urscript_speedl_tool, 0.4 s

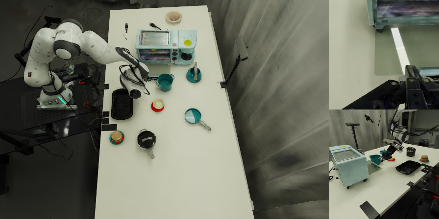R -163 1310 942, 5 58 82, 100 1 -6, 1. Camera 1403, -1 89 45, 100 1 0

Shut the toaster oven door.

speedl(in_tool([-0.076, -0.037, 0.071, 0.00, -0.05, 0.01]), a=5)
rq_move(252)
